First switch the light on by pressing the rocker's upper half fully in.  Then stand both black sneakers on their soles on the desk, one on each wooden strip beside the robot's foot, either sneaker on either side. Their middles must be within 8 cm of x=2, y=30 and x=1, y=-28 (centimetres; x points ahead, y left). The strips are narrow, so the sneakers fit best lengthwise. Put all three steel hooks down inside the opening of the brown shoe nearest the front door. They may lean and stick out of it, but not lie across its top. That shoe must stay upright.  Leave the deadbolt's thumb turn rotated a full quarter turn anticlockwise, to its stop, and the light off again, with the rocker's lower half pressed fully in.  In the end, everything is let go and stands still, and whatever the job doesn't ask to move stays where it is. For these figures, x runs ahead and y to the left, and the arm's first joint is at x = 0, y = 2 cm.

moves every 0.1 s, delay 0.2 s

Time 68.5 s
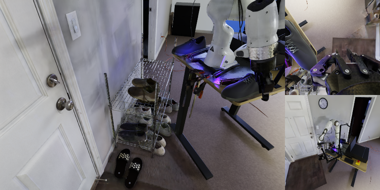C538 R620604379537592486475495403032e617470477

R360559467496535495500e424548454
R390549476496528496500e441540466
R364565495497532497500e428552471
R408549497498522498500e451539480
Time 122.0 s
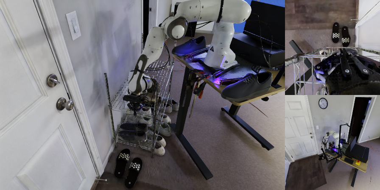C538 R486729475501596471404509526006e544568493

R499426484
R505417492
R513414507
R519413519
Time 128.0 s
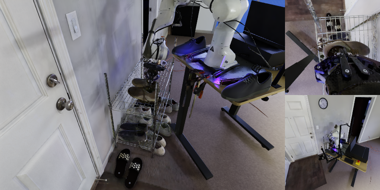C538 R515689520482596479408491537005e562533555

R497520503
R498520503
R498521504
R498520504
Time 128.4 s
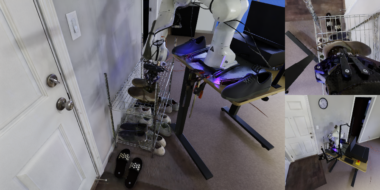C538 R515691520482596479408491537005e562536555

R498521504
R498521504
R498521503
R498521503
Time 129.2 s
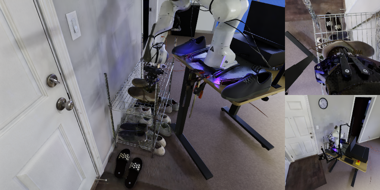C538 R514696520481596478408491538005e561541556

R499521504
R499521503
R499522503
R499521503
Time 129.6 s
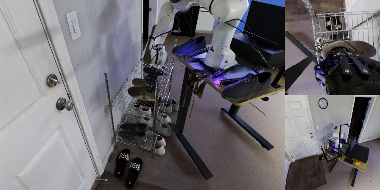C538 R514698520481596478408491538005e561543556

R500522503
R500523503
R500522503
R500522503
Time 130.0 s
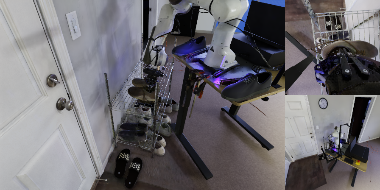C538 R514701520481596478408491539005e562546556

R500523503
R500522502
R500500500500500500495
hold
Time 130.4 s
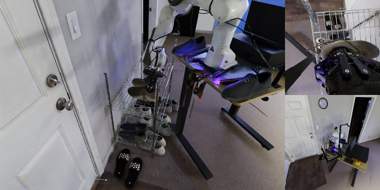C538 R514703520481596478408491539005e562548556

hold
R502501501
R502502501
R502502501500500500514
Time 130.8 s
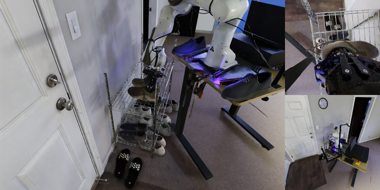C538 R513702520480596478408490539005e562547556

R502502501500500500513
R502502501500500500512
R502502500
R502502500
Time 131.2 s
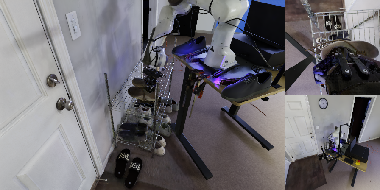C538 R513702520480596478409490539019e562547556

R501502499
hold
hold
hold
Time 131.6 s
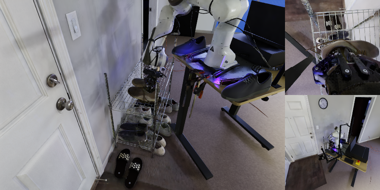C538 R514702520480596478408490539018e562548557

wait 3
R508499496
R517498493
R516480492
R512462493
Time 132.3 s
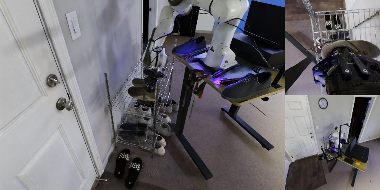C538 R515703520481596479408490539018e562548557

R505445496499500500506e507446502
R502434500499499500506e504429495
R504428501500499499508
R507426500
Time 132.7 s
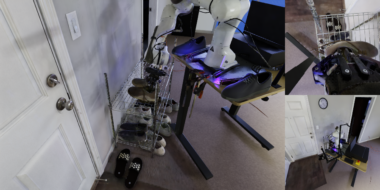C538 R517696518479595478409489539021e566544560

R510444498499501497500
R511462498498501497500
R511479498498501497500
R509490497497502497500
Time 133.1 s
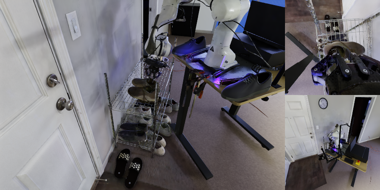C538 R516679519478595480408487538027e567528558

R507494496497502497500
R505495497497502497500
R503495500
R501495502
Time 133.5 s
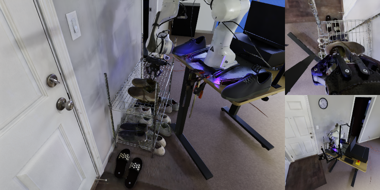C538 R518676518480596479408489538027e567523557

R500497501
hold
R500501498
R500502498
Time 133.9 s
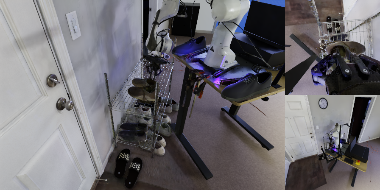C538 R518675519481595477409491540027e568521556

R500502499
R499502501
R499501502
R499501502
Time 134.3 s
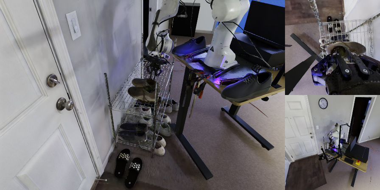C538 R519675518481596478408491539027e567520555

R498501501
R498501501
R498501501
R498501501
R498501501
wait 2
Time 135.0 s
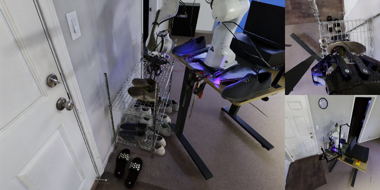C538 R519675518481596478408491539027e567520555

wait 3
R499501499e502504504
R495501497500499502500e500504502
R488501494500497503500e498505500
R481501490499495504500e495504496
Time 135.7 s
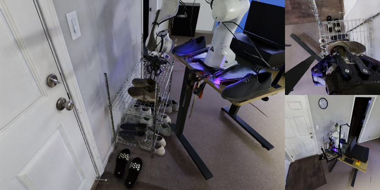C538 R518675519481596478408491539027e567520555

R475501486499493505500e491504492
R467501480498490506500e487503487
R463501474498488506500e483503482
R461502470498485505500e479502476
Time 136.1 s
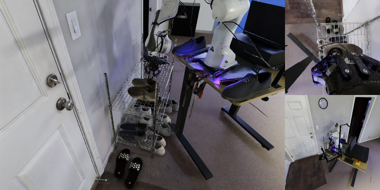C538 R513675517478595476407487535027e566521555

R460502466499483505500e477502472
R458501462499481505500e475502469
R458501458500479505500e475502467
R460502454500476505500e475503465
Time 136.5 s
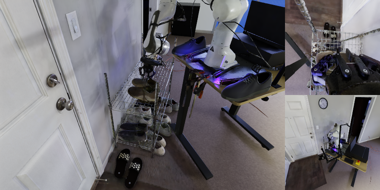C538 R502674508475592470404481521027e562522550

R464503452502474504500e476504463
R469504449503472502500e477504462
R474505448505471501500e477504459
R480506448507470500500e478504457
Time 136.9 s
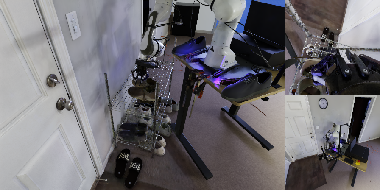C538 R490673494477590464403475498027e555523541

R484507449509469499500e479504454
R487509452512468499500e480504451
R489510456515468499500e482504449
R491512462518468500500e484505447
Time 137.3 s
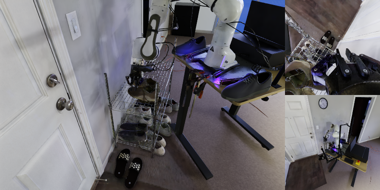C538 R483673478487592462409474467027e550524531

R491512468522468501500e486505446
R489512475525468502500e489505445
R485510482528469504500e491505444
R479507487530471506500e494505444
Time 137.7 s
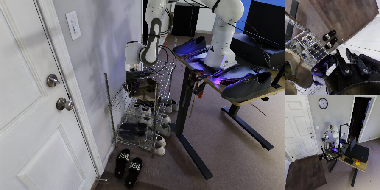C538 R481675465497597474426480435027e546525517

R472502491531472510500e496505444
R464496493532473513500e499505444
R456489493533474516500e501505444
R448481492533475519500e504505445
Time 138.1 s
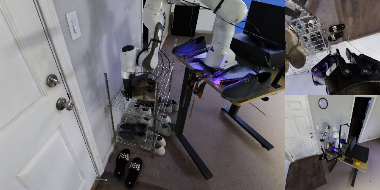C538 R477676460495600500451497413027e544526503

R441472487532477523500e506505446
R436463481530478526500e508505447
R433455474528479528500e510505449
R432446467526479530500e512505450
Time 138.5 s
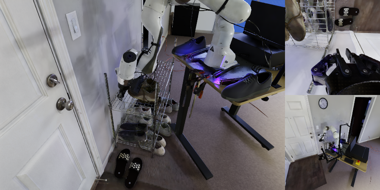C538 R463671458474593526473519406027e545526489

R432439459524480532500e514505453
R435432451521480533500e515506455
R440428443518481533500e516506458
R447425438515482533500e516506461
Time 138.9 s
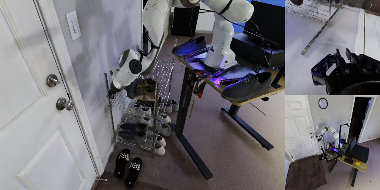C538 R444655449444573539485537408027e548527476

R454424434513482532500e516506464
R462425432510483531500e516506466
R470428432508484529500e515506469
R477432434506485527500e515506472
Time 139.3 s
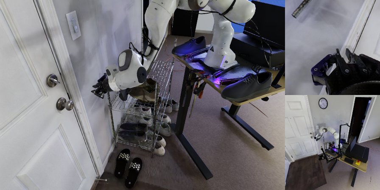C538 R429634432419546536488547413027e552527466

R483438437505486524500e513506476
R488446443504487521500e512506479
R492455450503488518500e510506482
R495465459502490515500e508505486
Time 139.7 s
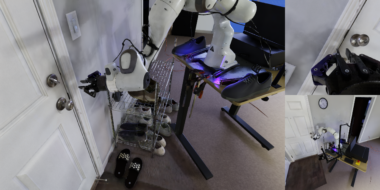C538 R423614416406523526488550414027e556527459

R498475469501493511500e506505489
R499485478501495508500e505504492
R500490484501496506500
R500493486501496505500
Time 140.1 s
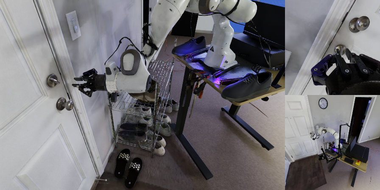C538 R421605407403512520488550414027e558528456

R501494487500496504500
R501493486500496504500
R501493486500496504500
R502495488500497503500
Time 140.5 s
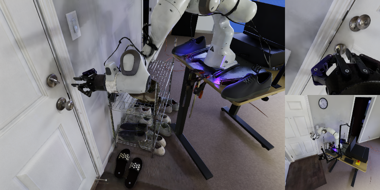C538 R421604406403510520488550414027e558528456

R501497492
R501499496
hold
hold
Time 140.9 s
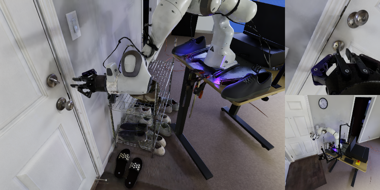C538 R421603403402508517489550414027e558529455

R499500502
hold
hold
hold
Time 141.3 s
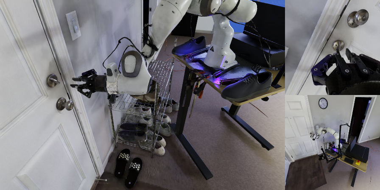C538 R421603403402507517489550414027e558529455

R488499500500499500500
R476498500500498500500
R467498500
R464501500501497498500
R468503500501497498500
R473504499501497498500
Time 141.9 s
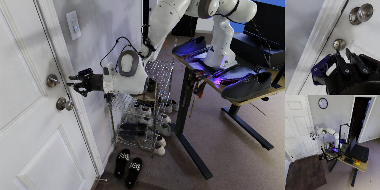C538 R416601403401505516488549414027e557532455

R477505497501497498500
R481505496501497498500
R485504496501498498500
R487504497501498497500
